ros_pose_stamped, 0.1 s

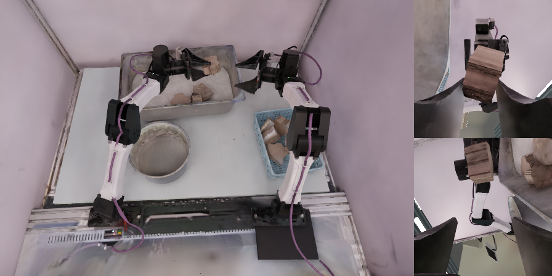R 485 -159 252, 34 93 -14, -24 -6 -97, 83. L 541 -38 231, 25 -97 -6, 25 1 97, 42. Camera -158 -29 966, 46 -1 -89, -1 -100 1
right_pose: {position: {x: 0.4847, y: -0.1587, z: 0.2517}, orientation: {x: -0.727, y: 0.209, z: -0.049, w: 0.652}}
right_gripper: {position: 0.0833}
left_pose: {position: {x: 0.5414, y: -0.0378, z: 0.2308}, orientation: {x: 0.705, y: 0.180, z: 0.003, w: 0.686}}
left_gripper: {position: 0.0419}

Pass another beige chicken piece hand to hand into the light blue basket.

right_pose: {position: {x: 0.4867, y: -0.1489, z: 0.2581}, orientation: {x: -0.719, y: 0.203, z: -0.036, w: 0.663}}
right_gripper: {position: 0.0837}
left_pose: {position: {x: 0.5345, y: -0.0421, z: 0.2329}, orientation: {x: 0.697, y: 0.172, z: -0.009, w: 0.696}}
left_gripper: {position: 0.0311}
